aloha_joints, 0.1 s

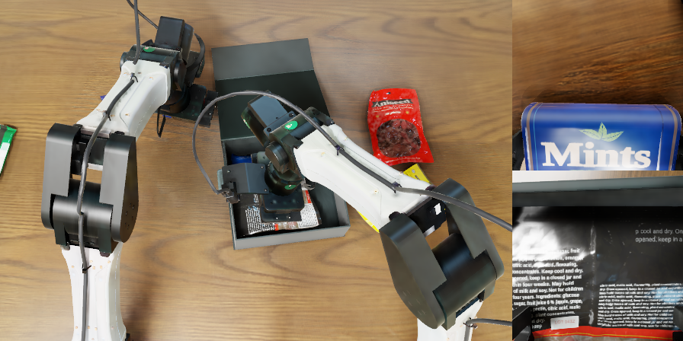R joints 36 115 81 -53 -14 -61, 286 3 45, -11 22 -97, 99 13 -8, 77. L joints -11 130 98 -47 1 3, 473 162 14, 20 -4 -98, -22 -97 -1, 89. Camera 32 27 901, 34 0 -94, 0 -100 0
[-0.195, 2.275, 1.715, -0.814, 0.014, 0.048, 0.99, 0.625, 2.009, 1.406, -0.927, -0.248, -1.062, 0.86]

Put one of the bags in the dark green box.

[-0.191, 2.269, 1.713, -0.810, 0.018, 0.049, 1.00, 0.626, 2.050, 1.405, -0.922, -0.246, -1.044, 0.84]
